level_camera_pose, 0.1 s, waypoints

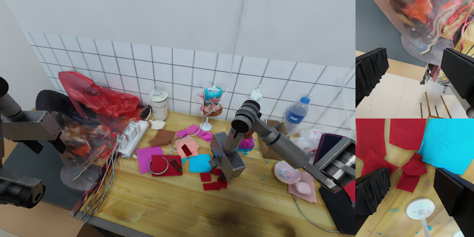R 170 618 356, -1 99 12, -31 -12 94, 60. L -438 479 354, 0 100 8, 100 0 1, 72. Base. Camera 648, 0 69 73, 100 -1 0
R542654339499599512469488594060 L391620338500600508600500501072 B500500500

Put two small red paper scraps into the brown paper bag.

R547656339503600506455496589059 L391620339500600508600500501072 B500500501
